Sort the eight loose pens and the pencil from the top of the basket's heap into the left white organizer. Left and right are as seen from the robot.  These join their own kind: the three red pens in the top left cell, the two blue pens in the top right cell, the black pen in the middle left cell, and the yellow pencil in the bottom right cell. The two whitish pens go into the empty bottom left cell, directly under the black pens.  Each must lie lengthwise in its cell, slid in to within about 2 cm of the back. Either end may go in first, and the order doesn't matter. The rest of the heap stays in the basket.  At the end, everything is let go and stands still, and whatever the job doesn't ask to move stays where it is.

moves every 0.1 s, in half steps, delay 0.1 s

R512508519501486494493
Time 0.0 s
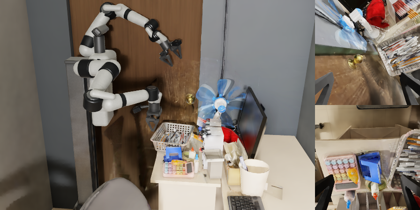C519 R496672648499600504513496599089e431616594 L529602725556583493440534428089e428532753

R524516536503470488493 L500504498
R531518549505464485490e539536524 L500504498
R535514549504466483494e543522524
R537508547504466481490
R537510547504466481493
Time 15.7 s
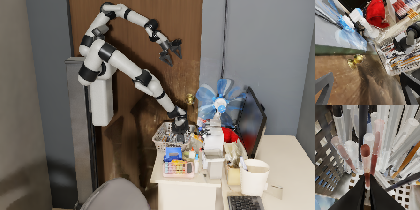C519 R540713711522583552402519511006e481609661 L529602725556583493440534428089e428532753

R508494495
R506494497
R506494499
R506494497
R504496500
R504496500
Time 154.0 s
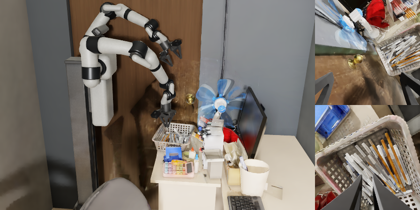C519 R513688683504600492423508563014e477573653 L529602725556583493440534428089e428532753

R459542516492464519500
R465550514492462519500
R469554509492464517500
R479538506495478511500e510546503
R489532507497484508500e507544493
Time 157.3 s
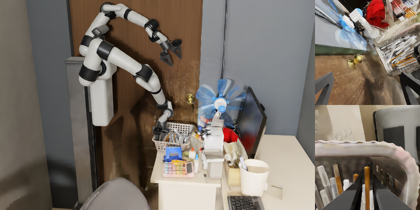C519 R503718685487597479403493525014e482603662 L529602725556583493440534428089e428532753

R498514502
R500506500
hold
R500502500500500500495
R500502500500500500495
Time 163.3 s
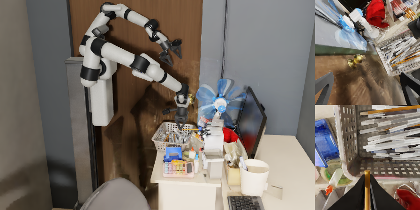C519 R534688678498600501524500597007e479584641 L529602725556583493440534428089e428532753

R511448485490502463500
R507458493490500465500
R506462495490498465500
R508460495490500463500
R510460495490500463500
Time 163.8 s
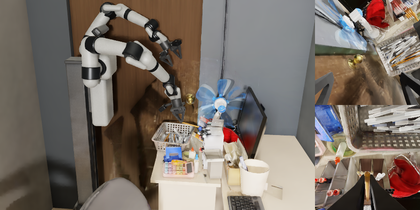C519 R535676677528596492527500596007e471569637 L529602725556583493440534428089e428532753

R510460495490498465500
R510462495490498465500
R510462497490498463500
R506476497494498479500
R502492500497498494500
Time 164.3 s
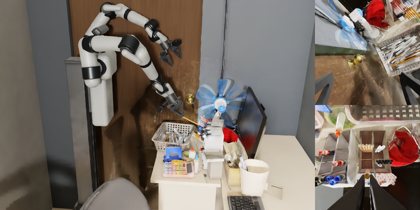C519 R537667676555582485527500596007e467562637 L529602725556583493440534428089e428532753

R504500498
hold
hold
hold
hold
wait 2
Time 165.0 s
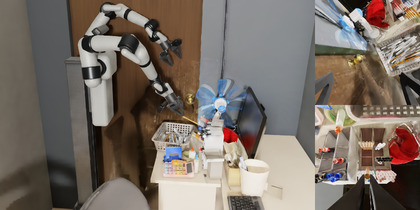C519 R537667676556581485527500596007e467562638 L529602725556583493440534428089e428532753

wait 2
R479500506
R455500513
R445510514
R457516508
R482534500500500502500
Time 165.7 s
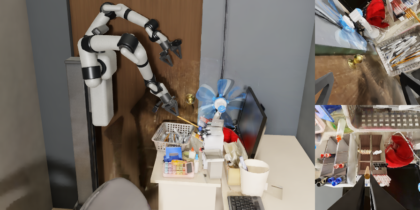C519 R529668678556581485526500597007e467562638 L529602725556583493440534428089e428532753

R502550500e523546488
R518552496503500506500e523550486
R526542495503502508500
R539524492503502506500
R538522498505500506500
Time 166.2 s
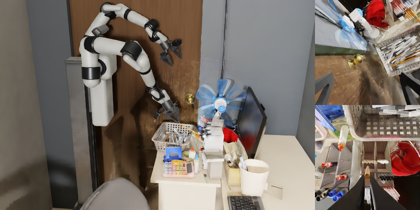C519 R533677675554583484527501596007e470569636 L529602725556583493440534428089e428532753

R536526498505500506500
R536526494503500506500
R536524498505500506500
R536524498
R536524498
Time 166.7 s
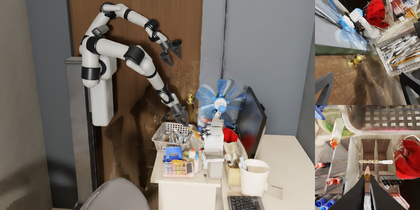C519 R544682672551585485527501596007e474575637 L529602725556583493440534428089e428532753

R534526499502498504500
R521516506502498504514
R505506510502498502507
R497502510
R497502510
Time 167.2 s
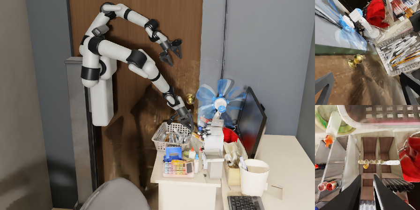C519 R550686670549586485527501596016e476579639 L529602725556583493440534428089e428532753

R499502508
R499502508
R499500508
R475482511
R451464517
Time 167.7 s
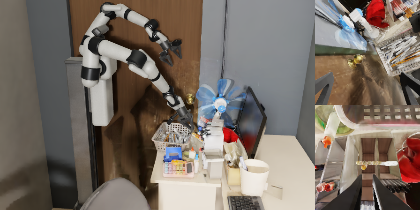C519 R549686672549586487526500597014e475578639 L529602725556583493440534428089e428532753

R445446518500502498511
R455440509498506496511
R459436516496506496532
R461432530496504496526
R480456516498504496514
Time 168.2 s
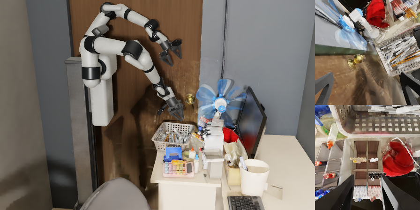C519 R535673682550586488524500597041e471568637 L529602725556583493440534428089e428532753

R500480498
R505498485
R503500486
R503500488
R503500488
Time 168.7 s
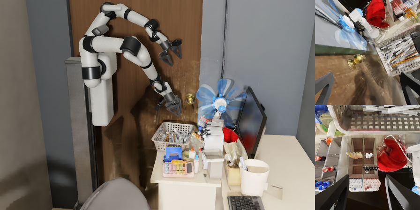C519 R533669684551585488524499597048e469564638 L529602725556583493440534428089e428532753

R501500490
R499500492
R500500496
hold
hold
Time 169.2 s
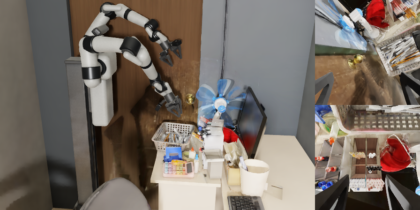C519 R534669683551585487526500597048e469564638 L529602725556583493440534428089e428532753

hold
hold
hold
hold
hold
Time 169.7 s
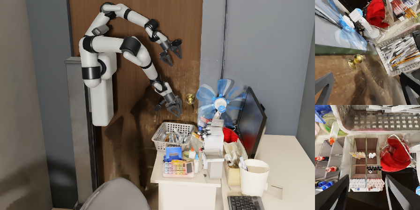C519 R534669683551585487526500597048e469564638 L529602725556583493440534428089e428532753

hold
hold
hold
hold
hold
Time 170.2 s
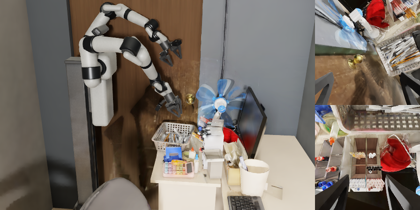C519 R534669683551585487526500597048e469564638 L529602725556583493440534428089e428532753

done
